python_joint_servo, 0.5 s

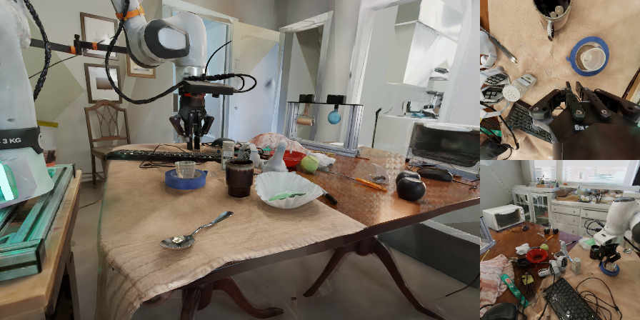R joints 2 -4 3 -156 -7 154 -90, 408 35 103, 4 -4 -100, -98 -20 -3, 20. Camera 197 -658 236, 46 86 -23, 89 -46 6
arm.servo_j([0.031, -0.062, 0.057, -2.720, -0.126, 2.686, -1.566])
arm.gripper.move(0.020)

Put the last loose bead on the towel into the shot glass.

arm.servo_j([0.061, 0.131, 0.104, -2.555, -0.072, 2.677, -1.688])
